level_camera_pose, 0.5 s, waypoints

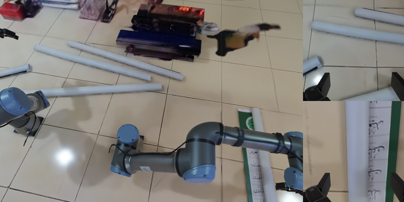R 669 991 57, -1 100 0, -99 -1 15, 87. L -823 723 840, 11 88 46, 99 -3 -17, 88. Camera 1149, 0 87 50, 100 0 0
R667748264499600500401499515087 L294681460511588546599497483088

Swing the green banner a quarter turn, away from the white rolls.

done
